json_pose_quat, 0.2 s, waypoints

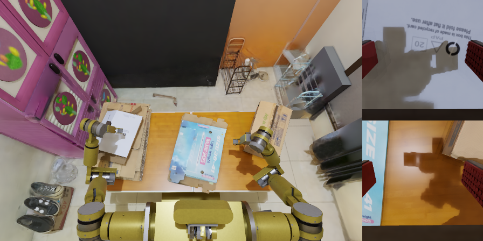R 430 -313 184, 16 1 -99, -7 -100 -2, 83. L 527 511 165, 29 -5 -96, -7 -100 3, 83. Camera 54 49 1323, 43 2 -90, 0 -100 -2
{"right": {"position": [0.430, -0.313, 0.184], "rotation": [0.006, -0.996, 0.036, -0.078], "gripper": 0.083}, "left": {"position": [0.527, 0.511, 0.165], "rotation": [0.019, 0.989, -0.033, 0.145], "gripper": 0.083}}

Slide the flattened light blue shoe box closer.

{"right": {"position": [0.433, -0.298, 0.184], "rotation": [0.011, -0.995, 0.032, -0.091]}, "left": {"position": [0.538, 0.521, 0.163], "rotation": [0.019, 0.987, -0.038, 0.158]}}
